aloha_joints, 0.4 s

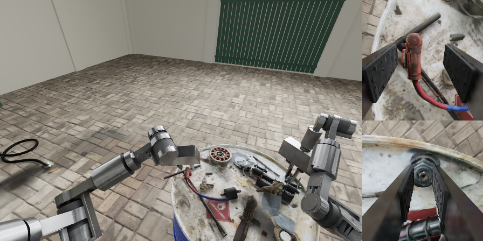R joints 151 -85 -56 -60 -29 114 29, 575 -516 23, 0 0 -100, -90 -43 0, 19. L joints -132 -106 150 -82 -17 88 -60, 584 -32 85, 36 -31 -88, -18 -95 26, 47. Torso joints 286. Base. Camera 55 -2 688, 83 -1 -55, -1 -100 0
[-2.296, -1.852, 2.618, -1.427, -0.302, 1.543, -1.052, 0.50, 2.627, -1.476, -0.977, -1.050, -0.511, 1.991, 0.506, 0.20, 0.286, 0.000, 0.000, 0.000]

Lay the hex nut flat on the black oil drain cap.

[-2.296, -1.852, 2.618, -1.427, -0.302, 1.543, -1.052, 0.49, 2.645, -1.476, -0.981, -1.060, -0.514, 2.020, 0.500, 0.17, 0.286, 0.000, 0.000, 0.000]
